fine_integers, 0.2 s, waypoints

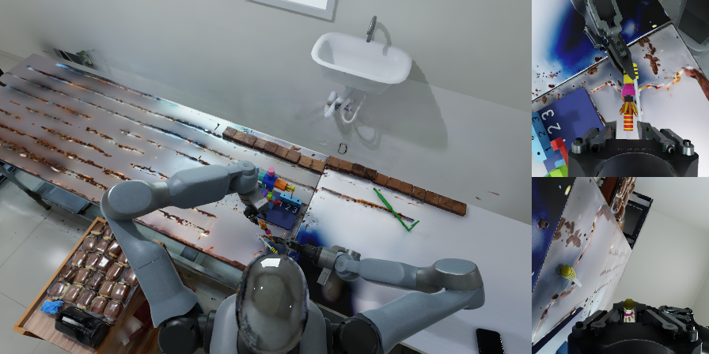R 375 2 92, 35 93 -9, -32 21 93, 14. L 430 49 107, -2 -19 -98, -64 75 -14, 29. Camera -125 12 1229, 56 2 -83, 7 -100 2
37463,201,9165,-158,20127,17215,1356,43013,4851,10665,10406,-28609,2707,2857

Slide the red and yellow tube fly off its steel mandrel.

37451,214,9167,-147,20122,17225,12,43032,4945,10368,10319,-28682,2598,0
